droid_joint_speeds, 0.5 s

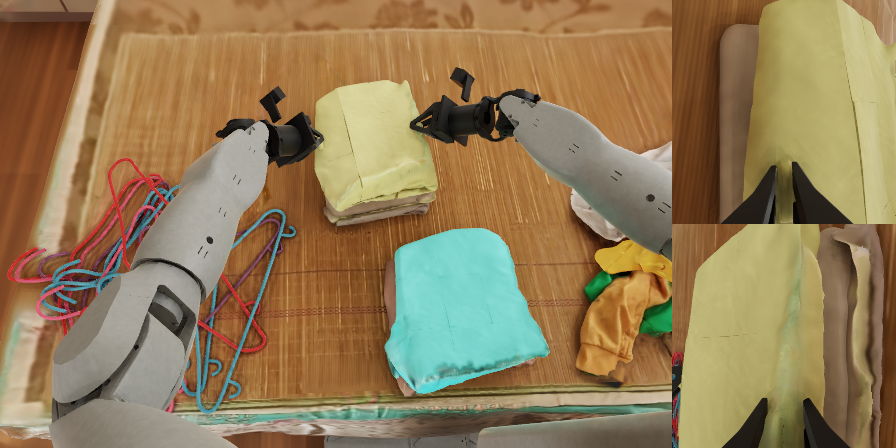R joints -37 -18 52 58 -95 -36 -9, 717 21 107, 40 65 -65, 3 -71 -70, 20. L joints 35 40 -53 -61 101 38 4, 701 230 98, 45 -62 -65, 4 -71 70, 10. Torso joints -446. Base. Head 0 65. Camera 136 257 914, 41 -6 -91, -7 -100 3

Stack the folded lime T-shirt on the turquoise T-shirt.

[0.09, -0.15, -0.17, 0.54, -0.22, -0.06, -0.46, 1.00, -0.06, 0.23, 0.13, -0.51, 0.32, -0.01, -0.41, 1.00, 0.000, 0.000, 0.000, 0.000, 0.00, 0.00]
